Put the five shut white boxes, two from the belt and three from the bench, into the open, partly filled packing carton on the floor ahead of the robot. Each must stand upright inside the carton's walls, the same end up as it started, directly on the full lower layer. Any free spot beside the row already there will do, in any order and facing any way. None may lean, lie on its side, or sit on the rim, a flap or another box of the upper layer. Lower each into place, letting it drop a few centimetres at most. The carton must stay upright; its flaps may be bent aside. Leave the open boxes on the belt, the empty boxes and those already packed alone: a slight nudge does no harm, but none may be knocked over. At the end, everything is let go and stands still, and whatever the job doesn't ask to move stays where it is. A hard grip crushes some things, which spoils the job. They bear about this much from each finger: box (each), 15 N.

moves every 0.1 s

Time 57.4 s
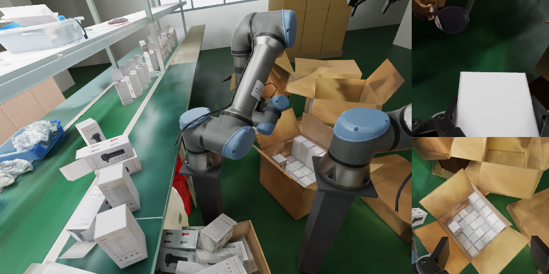C537 R641539454513586549596501472087 L550664515469559575567458561075

L513512500
L513512500500502500500
L513512500499502500500
L511512500
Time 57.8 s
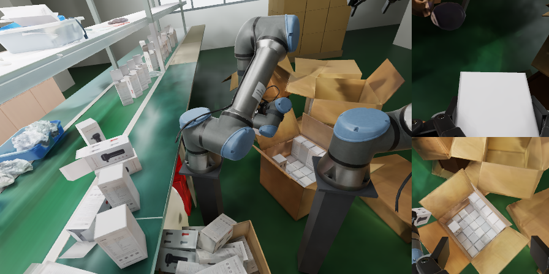C537 R641539454513586549596501472087 L555667515471559575568457560075

L512512500500502500500
L513512500500502500500
L513512500
L513512500499502501500
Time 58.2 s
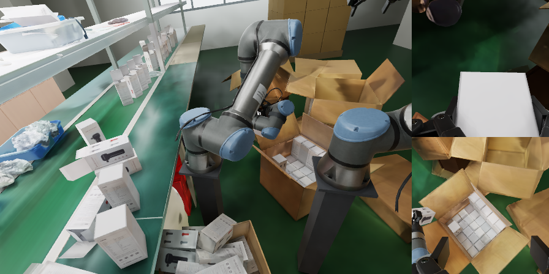C537 R641539454513586549596501472087 L560671515473559576569457558075

L512513500500502501500
L511512500500502501500
L512512501500502500500
L512512501
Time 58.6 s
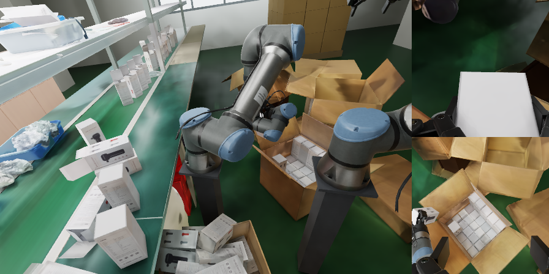C537 R641539454513586549596501472087 L564675515475559577571457556075

L512513500499502500500
L512512500
L512512500500502500500
L512513501500502500500
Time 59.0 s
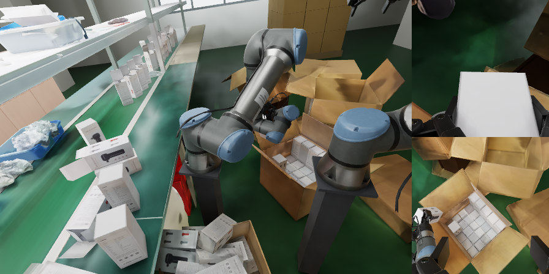C537 R641539454513586549596501472087 L569679516476559577572457555075

L511513500
L512513501499502501500
L512513500500502501500
L512513501500502500500
